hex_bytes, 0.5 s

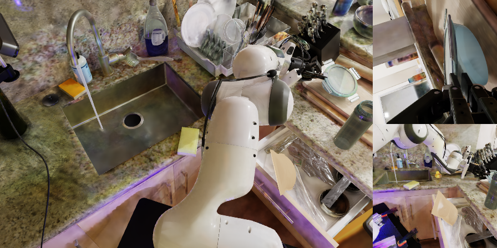R 554 757 832, 96 25 -8, -22 93 29, 11. Camera 1023, 0 79 61, 100 0 0

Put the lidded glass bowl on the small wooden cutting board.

8328A882E7FE80E800FF0
